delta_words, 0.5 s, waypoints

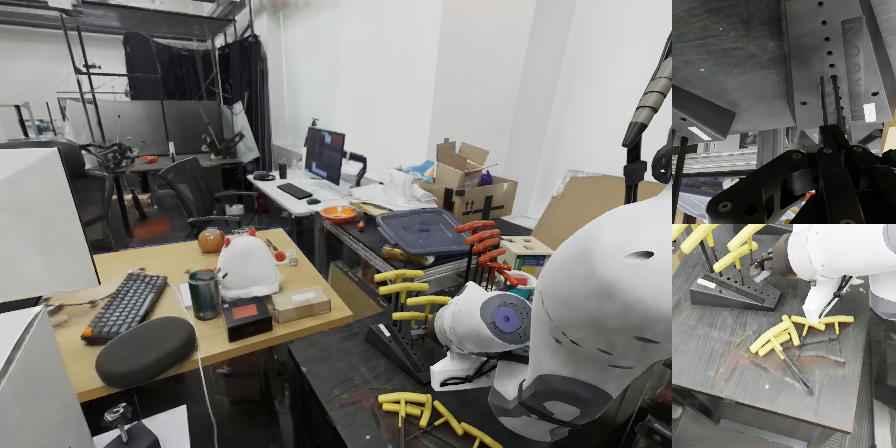R 216 510 619, -7 68 73, -100 0 -9, 3. Camera 618, 0 36 93, 100 -1 0

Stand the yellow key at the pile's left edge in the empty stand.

R near 3 tipaway 0 close 3
